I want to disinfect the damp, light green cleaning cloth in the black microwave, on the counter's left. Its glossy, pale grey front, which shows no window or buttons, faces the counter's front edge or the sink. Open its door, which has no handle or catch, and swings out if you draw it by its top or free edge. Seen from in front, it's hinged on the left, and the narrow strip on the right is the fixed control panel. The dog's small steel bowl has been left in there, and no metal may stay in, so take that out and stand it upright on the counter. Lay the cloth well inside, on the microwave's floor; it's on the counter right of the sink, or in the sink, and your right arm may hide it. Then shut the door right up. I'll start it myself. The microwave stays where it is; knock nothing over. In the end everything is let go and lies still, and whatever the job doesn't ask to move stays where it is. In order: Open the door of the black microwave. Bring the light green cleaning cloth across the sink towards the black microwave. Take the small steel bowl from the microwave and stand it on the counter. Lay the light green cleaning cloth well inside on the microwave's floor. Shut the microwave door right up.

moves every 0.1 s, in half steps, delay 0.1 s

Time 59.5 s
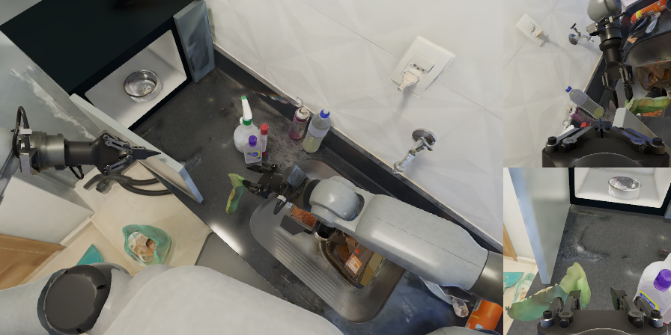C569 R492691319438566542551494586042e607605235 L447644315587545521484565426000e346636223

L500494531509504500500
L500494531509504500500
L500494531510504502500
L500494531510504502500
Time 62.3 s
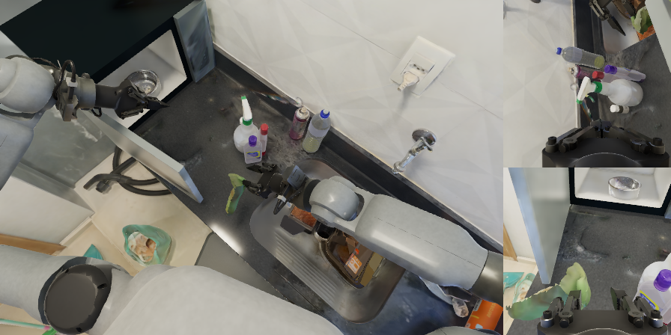C569 R492691319438566542551494586042e607605235 L446652351572564528451575456000e346633260

L499516525506504512500
L499516525505504513500
L497516524505502515500
L497516526505502515500
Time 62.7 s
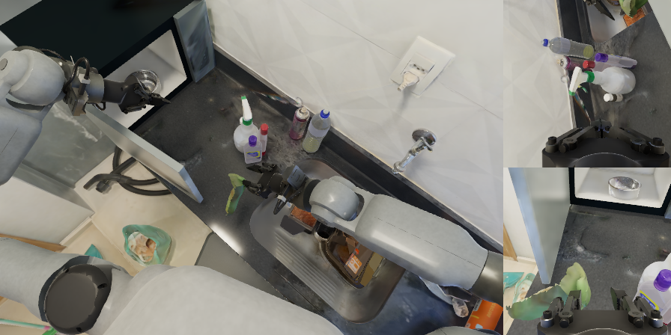C569 R492691319438566542551494586042e607605235 L445656357565570530441571461000e348632266

L497516524505504515500
L497516526505504515500
L498512519505502511500
L498514519504502512500
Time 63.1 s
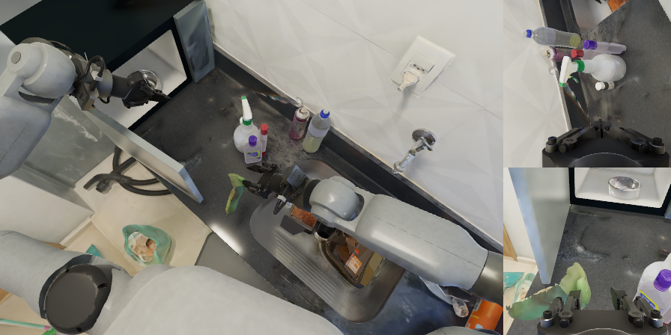C569 R492691319438566542551494586042e607605235 L444659361559575531434567464000e349632271

L497518520505504515500
L498518523505504518500
L496520522505504518500
L501512515503502510500
